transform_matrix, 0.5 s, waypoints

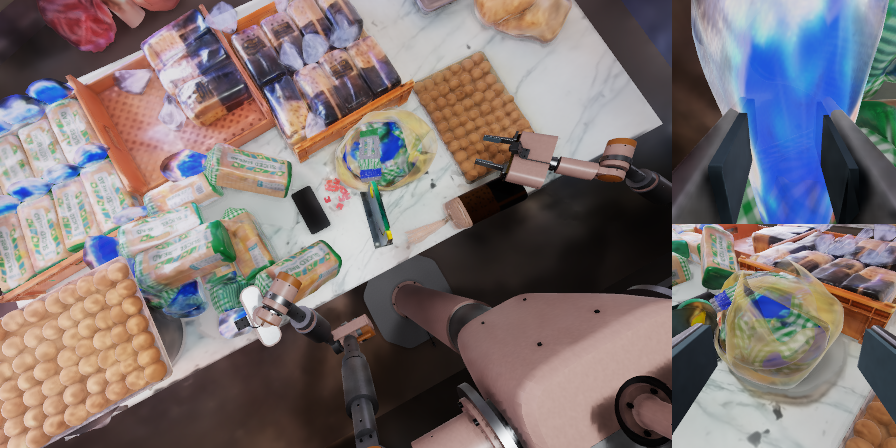R 463 -233 268, 72 61 -34, 65 -76 1, 69. L 354 556 199, 4 37 -93, 100 1 5, 27. Camera 372 288 1048, 12 -7 -99, -46 -89 0
right matrix: 0.254 0.647 0.720 0.463 0.224 -0.763 0.607 -0.233 0.941 0.007 -0.338 0.268; gripper: 0.069
left matrix: -0.026 0.999 0.040 0.354 0.929 0.009 0.371 0.556 0.370 0.046 -0.928 0.199; gripper: 0.027

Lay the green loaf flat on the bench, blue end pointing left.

right matrix: 0.254 0.647 0.719 0.463 0.224 -0.763 0.607 -0.233 0.941 0.007 -0.338 0.268; gripper: 0.068
left matrix: -0.051 0.998 0.043 0.349 0.994 0.046 0.095 0.596 0.093 0.047 -0.995 0.130; gripper: 0.022
